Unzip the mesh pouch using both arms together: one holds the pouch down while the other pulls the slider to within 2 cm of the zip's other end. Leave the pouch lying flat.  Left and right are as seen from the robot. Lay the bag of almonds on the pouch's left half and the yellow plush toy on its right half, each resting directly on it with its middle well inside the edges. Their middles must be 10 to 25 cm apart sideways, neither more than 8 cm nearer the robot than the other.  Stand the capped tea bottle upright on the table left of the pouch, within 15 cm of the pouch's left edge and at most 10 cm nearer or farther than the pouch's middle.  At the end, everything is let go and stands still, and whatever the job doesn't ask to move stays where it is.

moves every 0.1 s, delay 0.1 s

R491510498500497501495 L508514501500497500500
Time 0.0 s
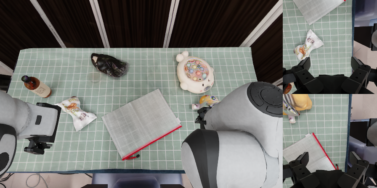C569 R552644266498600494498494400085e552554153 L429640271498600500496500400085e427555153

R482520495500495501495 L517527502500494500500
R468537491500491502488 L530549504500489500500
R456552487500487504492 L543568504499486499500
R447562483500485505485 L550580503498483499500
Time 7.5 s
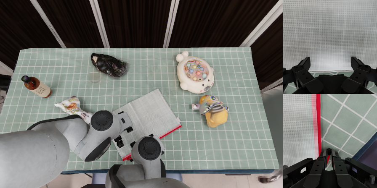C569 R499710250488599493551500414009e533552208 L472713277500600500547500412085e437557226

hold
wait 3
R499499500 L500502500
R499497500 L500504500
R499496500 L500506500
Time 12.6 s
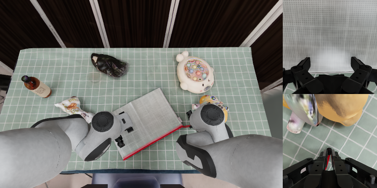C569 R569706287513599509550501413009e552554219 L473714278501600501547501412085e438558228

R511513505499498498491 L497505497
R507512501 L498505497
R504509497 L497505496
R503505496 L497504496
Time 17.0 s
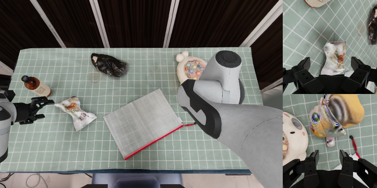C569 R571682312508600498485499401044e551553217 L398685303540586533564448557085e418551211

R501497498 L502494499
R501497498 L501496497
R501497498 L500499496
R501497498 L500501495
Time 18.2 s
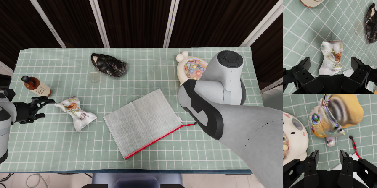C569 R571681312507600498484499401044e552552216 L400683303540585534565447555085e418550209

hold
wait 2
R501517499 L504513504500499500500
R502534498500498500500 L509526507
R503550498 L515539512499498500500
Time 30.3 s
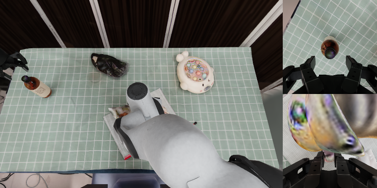C569 R505708300506600499486500401019e529561227 L374657334500600499584500555064e415558228

R500498499500500500525 L501522496
R500498499500500500525 L501530496
R499498499500500500517 L501533497
R497483500500500500505 L500529500
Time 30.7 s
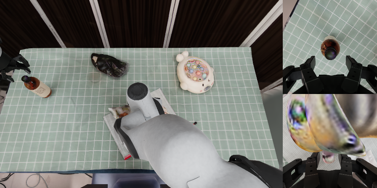C569 R506708300507600499486500401041e529561227 L374662332500600500584500555064e415558228

R496468501 L499524503
R495453501500500500510 L499520505
R494441502501500500510 L499518506
R495439503501500500525 L499514506
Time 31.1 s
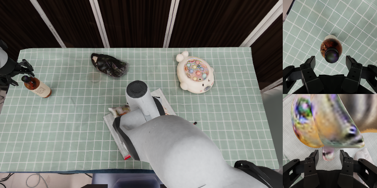C569 R505703299507600497486498401049e531559224 L374668331499600500584501555064e414559229

R497442502502500500516 L499510506
R500449502502500499530 L499507505
R502454502502500498518 L499505505
R503467502502500497514 L499504505500500499460
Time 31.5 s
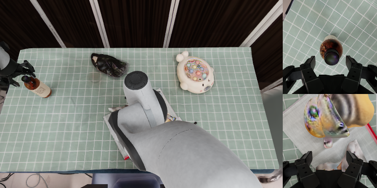C569 R503689299504600497486498401077e536554216 L374670332499600499584501555064e414559230

R503478503502500497500 L499502505500500499460
R504488504502501497500 L499502505500500499460
R504493504502501496500 L499502505500500499460
R504494504502501496500 L499502505500500499466
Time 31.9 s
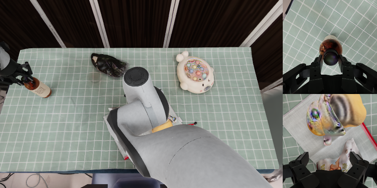C569 R503683299504600497487497401085e539552213 L374670332499600499584501555032e414559230

R504494504502501496500 L499502505500500499469
R503494504502501497500 L499502505500500499469
R501494503 L499502505500500499469
R501495502 L499496504
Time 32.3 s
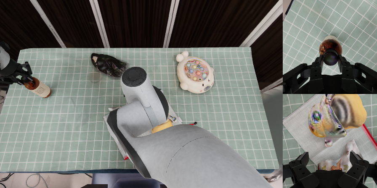C569 R504683300507600498486499401085e539552213 L374670332499600500584501555031e414560230

R500497500 L500489503
R500498499 L500478502
L500467502
L500457501
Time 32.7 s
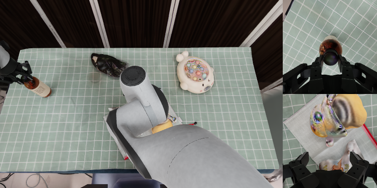C569 R504682300507600499486500401085e539552212 L374670333499600499584501555031e414560231

L500451500
L501457498
L502465495
L503474493
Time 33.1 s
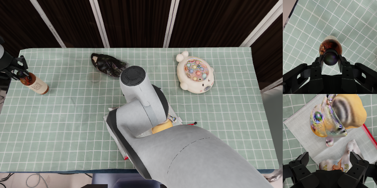C569 R504682300507600499486500401085e539552212 L373663335500600499584501555031e414560230

L503480492
L503483493
L502488495
L502494496
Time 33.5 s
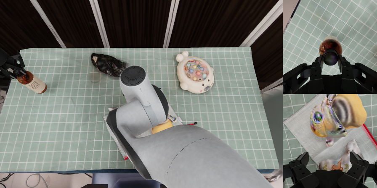C569 R504682300507600499486500401085e539552212 L373658334500600499584501555031e415558228

L502500497
L502504498
L502505499
L501503500
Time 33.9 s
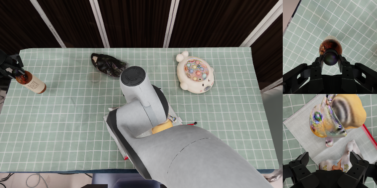C569 R504682300507600498486500401085e539552212 L374656333500600499584501555031e415557227

L499501502
L498500503
L498499503
L499499502
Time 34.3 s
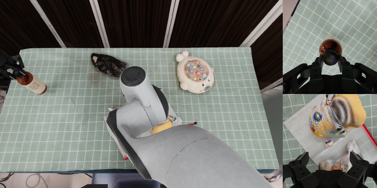C569 R504682300507600498486500401085e539552212 L374657332500600499584501555031e415557227

hold
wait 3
L511501491
L523501482
L540502468
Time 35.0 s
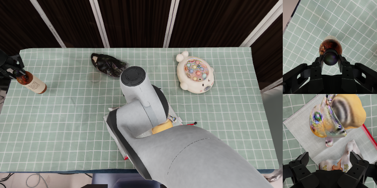C569 R504682300507600499486500401085e539552212 L375657332500600499584500554031e416557226

L554501456
L563500446
L567499440
L567498438501498502490
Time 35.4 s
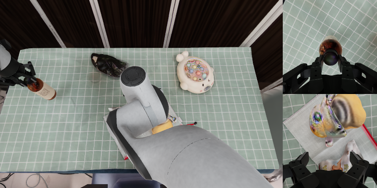C569 R504682300507600499486500401085e539552212 L389658323502600499585499553031e420552216

L565498437501498503490
L563499438501498504490
L561499439501498504490
L560499441501498504490
